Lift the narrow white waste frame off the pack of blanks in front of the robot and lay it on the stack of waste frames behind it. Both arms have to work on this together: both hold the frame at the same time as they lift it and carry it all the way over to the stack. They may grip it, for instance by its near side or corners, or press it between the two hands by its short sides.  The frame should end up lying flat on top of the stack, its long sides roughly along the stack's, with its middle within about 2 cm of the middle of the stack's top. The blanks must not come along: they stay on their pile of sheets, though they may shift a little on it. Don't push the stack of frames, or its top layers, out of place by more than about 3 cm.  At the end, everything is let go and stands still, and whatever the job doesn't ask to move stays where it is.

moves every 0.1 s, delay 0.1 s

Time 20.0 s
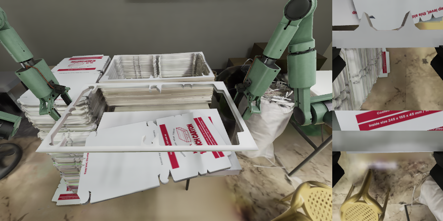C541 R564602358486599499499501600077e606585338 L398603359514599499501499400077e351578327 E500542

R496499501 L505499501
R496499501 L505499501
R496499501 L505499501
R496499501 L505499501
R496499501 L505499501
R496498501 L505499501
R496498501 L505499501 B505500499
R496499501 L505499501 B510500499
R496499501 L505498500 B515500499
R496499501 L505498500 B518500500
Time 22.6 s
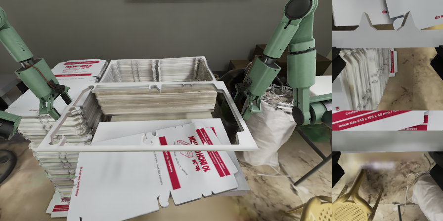C541 R564602358486599499500501600077e605585338 L398603359514599499500499400077e351578328 E500542

R496499501 L505499500 B519500500
R496499502 L505499501 B519500500
R496499501 L505499501 B520500500
R496499501 L505499501 B520500500
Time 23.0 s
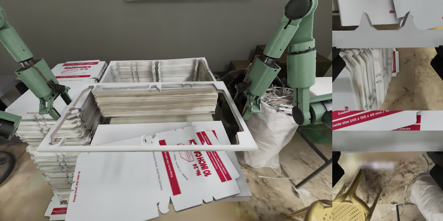C541 R564602358486599499499501600077e605585338 L398603359514599499500499400077e351578328 E500542

R496499501 L505499501 B520500500
R496499501 L505499501 B520500500
R496498502 L505498501 B520500500
R496498501 L505498501 B520500500
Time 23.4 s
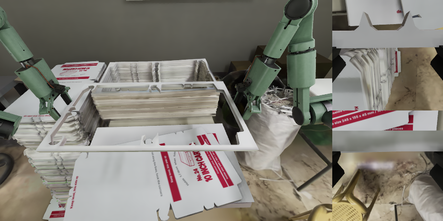C541 R564602358486599499499501600077e605585338 L398603359514599499500499400077e351578328 E500542

R495499501 L505499501 B520500500
R496499501 L505499501 B520500500
R496499501 L505499501 B519500500
R496499501 L505499500 B519500500
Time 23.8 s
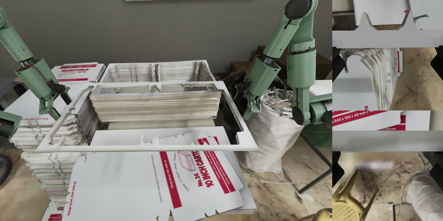C541 R564602358486599499500501600077e605585338 L398603359514599499500499400077e351578328 E500542

R496499501 L505499500 B519500500
R496499501 L505499501 B520500500
R496499502 L505499501 B520500500
R496499502 L505499501 B520500500
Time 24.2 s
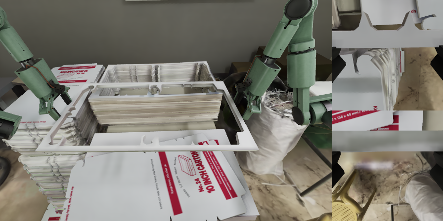C541 R564602358486599499499501600077e605585338 L398603359514599499500499400077e351578328 E500542

R496499501 L505499501 B520500500
R496498501 L505498501 B520500500
R496498501 L505498501 B520500500
R496499501 L505499501 B520500500
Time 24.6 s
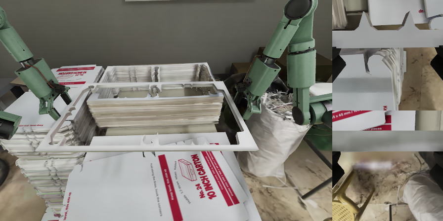C541 R564602358486599499500501600077e605585338 L398603359514599499500499400077e351578328 E500542

R496499501 L505499501 B519500500
R496499501 L505499501 B519500500
R496499502 L505499501 B519500500
R496499502 L505499501 B520500500
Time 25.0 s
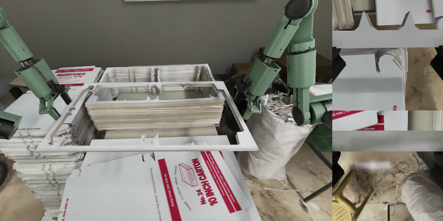C541 R564602358486599499500501600077e605585338 L398603359514599499500499400077e351578328 E500542

R496499501 L505499501 B520500500
R496498501 L505499500 B520500500
R496498501 L505499500 B520500500
R496499501 L505499501 B520500500
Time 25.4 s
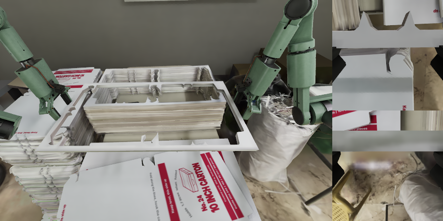C541 R564602358486599499499501600077e605585338 L398603359514599499500499400077e351578328 E500542

R496499501 L505498501 B520500500
R496499501 L505499501 B520500500
R496499501 L505499501 B520500500
R496499501 L505499501 B519500500
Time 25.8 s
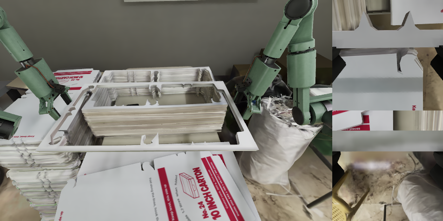C541 R564602358486599499500501600077e605585338 L398603359514599499500499400077e351578328 E500542

R496499501 L505499501 B519500500
R496498501 L505499501 B519500500
R496499501 L505499501 B520500500
R496499501 L505499501 B520500500
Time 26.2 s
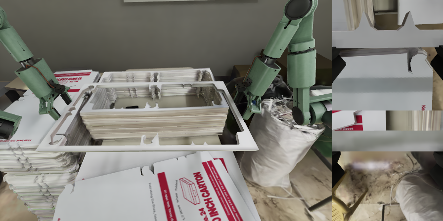C541 R564602358486599499500501600077e605585338 L398603359514599499500499400077e351578328 E500542

R496499502 L505499500 B520500500
R496499502 L505498500 B520500500
R496499501 L505498501 B520500500
R496498501 L505499501 B520500500
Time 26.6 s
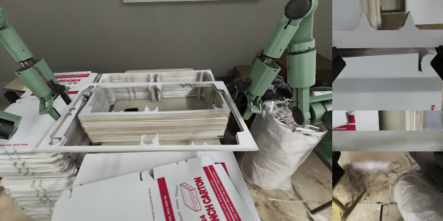C541 R564602358486599499499501600077e605585338 L398603359514599499500499400077e351578328 E500542

R496498501 L505499501 B520500500
R496499501 L505499501 B520500500
R495499501 L505499501 B519500500
R496499501 L505499501 B519500500
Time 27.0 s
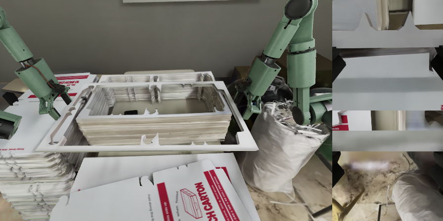C541 R564602358486599499500501600077e605585338 L398603359514599499500499400077e351578327 E500542

R496499501 L505499501 B514500500
R496499501 L505499501 B510500500
R496499501 L505499501 B506500500
R496499502 L505499501
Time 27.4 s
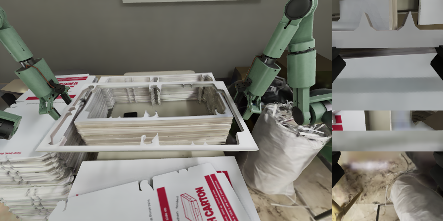C541 R564602358486599499500501600077e605585338 L398603359514599499500499400077e351578327 E500542

R496499501 L505499501
R496499501 L505499500
R496499501 L505499500
R496500507 L505500506
R496501513500499501500 L505501512
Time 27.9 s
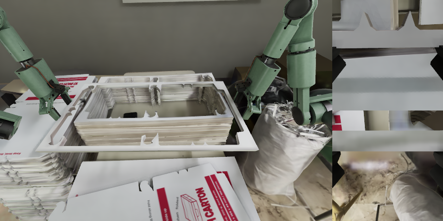C541 R564603359486599499500501600077e605585338 L398603360514599499500499400077e351578328 E500542

R496501516 L505501514
R495500509 L505500509
R496500509 L505500509
R496500513 L505500513e499493502
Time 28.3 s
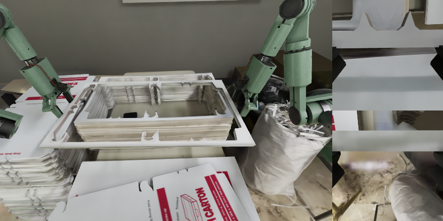C541 R564603363486599498499502600077e602586338 L398604364514599499501499400077e352577328 E500542

R496500515 L506500514e500492502
R496500515 L505500515
R496500514501500501500e480501498 L505500515
R496501514e480500498 L506500514
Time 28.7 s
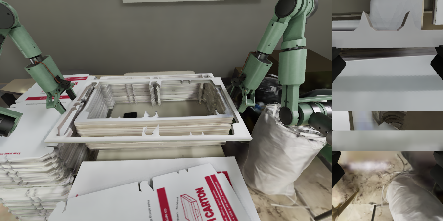C541 R563603369485599498499502600077e595586337 L398604370514599499501499400077e352574329 E500542

R496500509 L506499509
R496500509 L505499509
R496500513 L505499512
R497499514 L506499514
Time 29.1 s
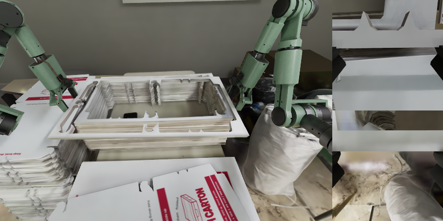C541 R563605374485599499499501600077e590586337 L398606374514599499501499400077e353574330 E500542

R497499514e509490501 L506499515
R497499514e509489501 L506499514
R498498514 L506499514
R497499508 L506498509
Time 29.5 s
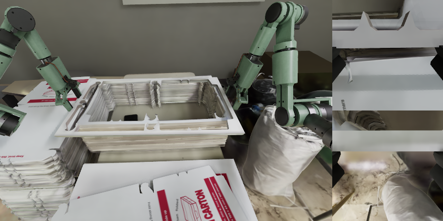C541 R563609380485599499499501600077e592586337 L398610380514599499501499400077e354574330 E500542

R496500509e506492501 L505499509
R496499512e512487502 L505500512
R498498514 L506499514
R497499514 L505499515
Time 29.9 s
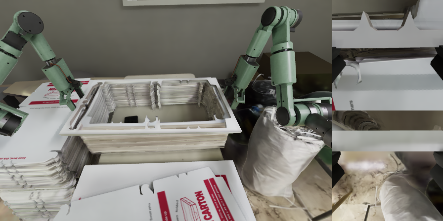C541 R563612384485599499499501600077e593586337 L398613384514599499501499400077e356574331 E500542

R496500514e507485501 L505499515
R497498513e511483501 L505498514
R497498507 L505498508
R496499508 L505499508
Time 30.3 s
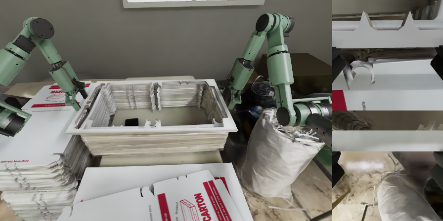C541 R563618390485599499499500600077e593586337 L398619390514599499501499400077e358574332 E500542

R497501512 L505501512
R496500513e505483501 L505500514
R496499513e509481501 L505499514
R497499513 L505500514
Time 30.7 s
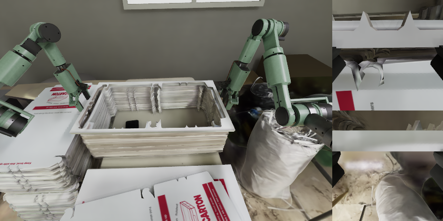C541 R564624396486599499498500600077e592586337 L398625395514599499501499400077e360575333 E500542

R497500513 L504500514
R495502513e493482499 L504502514
R496502512 L505501513
R496502512 L504503513
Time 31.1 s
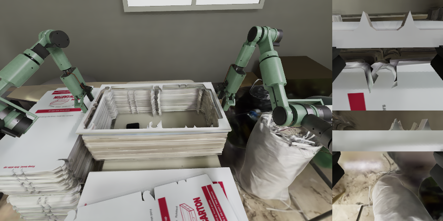C541 R564630401485599500498500600077e590586337 L398631400515599499502499400077e363575333 E500542

R497500506 L504501508
R497502503 L504502505
R496508504 L504507506
R496508503 L504507504
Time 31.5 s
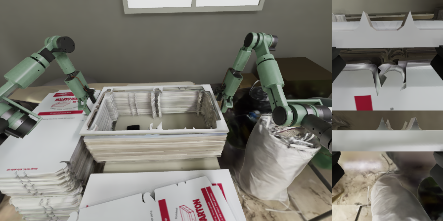C541 R564636404485599500498500600077e590586337 L398637404515599499502499400077e366576334 E500542

R497506500 L504506501
R496505499 L504505500
R496504499 L504504500
R496502499 L504502501
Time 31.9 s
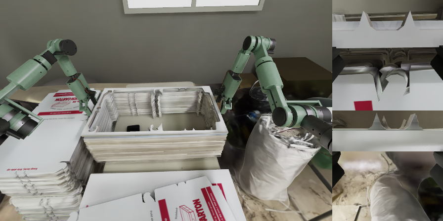C541 R564639405486599500498500600077e590587336 L398640404515599499502499400077e366577334 E500542

R496501499 L504501501
R501500499 L499500500
R506498499 L494498500
R511490497 L488490499
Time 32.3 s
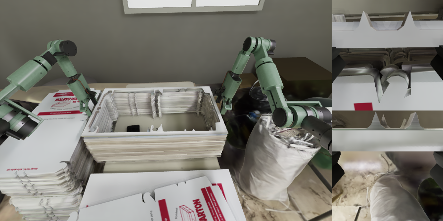C541 R564639405485599500498500600077e591587336 L398640404516599499501499400077e366577334 E500542

R518483497 L482483498
R517469490 L483468491
R513458484 L487457485
R508462484 L491461485
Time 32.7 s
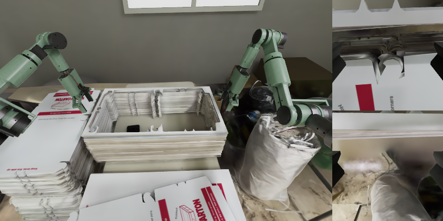C541 R569629402484599500497500600077e593586337 L394630402517599499499499400077e361574333 E500542

R505471485 L494470486e493494498
R503484492 L497484492
R501495498 L499495498
hold
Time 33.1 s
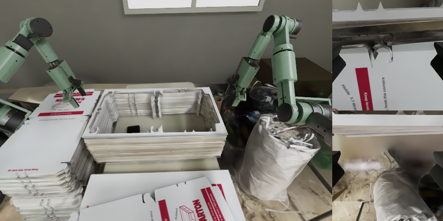C541 R571620398483599500498499600077e594584338 L392620398517599500499500400077e358572332 E500542

hold
hold
hold
hold
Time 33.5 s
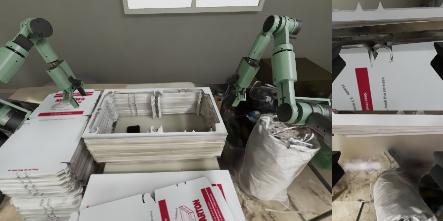C541 R571620398483599500498499600077e593584338 L392620398517599500499500400077e358572332 E500542

hold
hold
hold
hold
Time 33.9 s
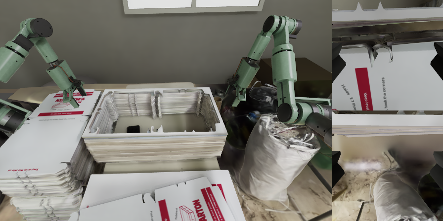C541 R571620398483599500498499600077e593584338 L392620398517599500499500400077e358572332 E500542

hold
hold
hold
hold
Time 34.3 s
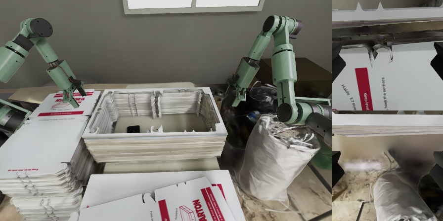C541 R571620398483599500498499600077e593584338 L391620398517599500499500400077e358572332 E500542

done
